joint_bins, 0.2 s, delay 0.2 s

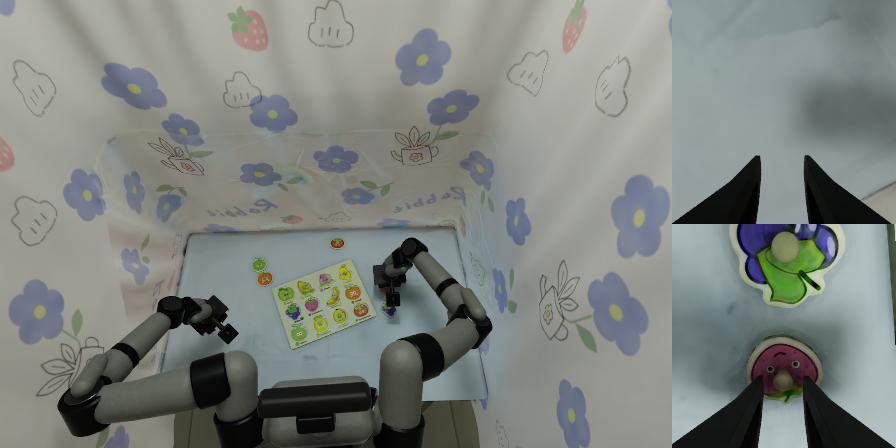R joints -38 44 -46 -83 -66 -62 -53, 430 -216 20, 0 1 -100, 1 100 1, 25. L joints -41 94 -61 -122 -29 -19 -54, 302 325 108, 0 -2 -100, -73 69 -1, 27. Camera -98 -44 1299, 52 -1 -85, -6 -100 -2

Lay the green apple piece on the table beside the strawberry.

127 127 128 129 129 128 127 77 128 128 128 128 128 128 128 77
